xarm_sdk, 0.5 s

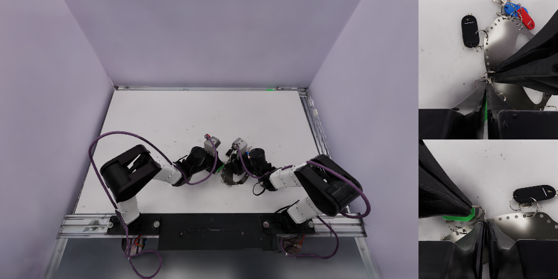R 259 -84 24, 55 68 -48, 70 -69 -19, 2. L 261 -47 35, 51 -74 -44, -63 -67 39, 4. Camera -110 11 854, 52 -1 -86, -1 -100 0
right.set_servo_cartesian([258.5, -83.9, 24.1, -158.3, -58.7, 26.4])
right.set_gripper_position(18)
left.set_servo_cartesian([260.6, -46.7, 35.0, 138.5, -54.3, -7.8])
left.set_gripper_position(32)

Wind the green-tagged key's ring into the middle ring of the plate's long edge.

right.set_servo_cartesian([259.1, -84.1, 23.7, -157.9, -58.9, 26.3])
right.set_gripper_position(0)
left.set_servo_cartesian([262.6, -51.0, 34.8, 138.7, -54.4, -7.5])
left.set_gripper_position(0)
